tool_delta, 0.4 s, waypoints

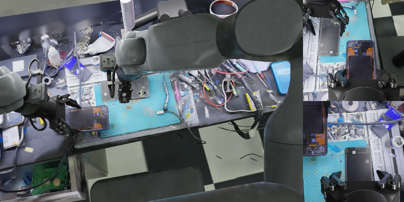R -102 921 367, -22 97 9, -10 -12 99, 89. L -215 880 246, 42 91 5, 12 -1 -99, 77. Camera 958, 0 94 33, 100 0 0

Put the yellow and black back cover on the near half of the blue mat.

R498502510509500501499 L500500500500500500459
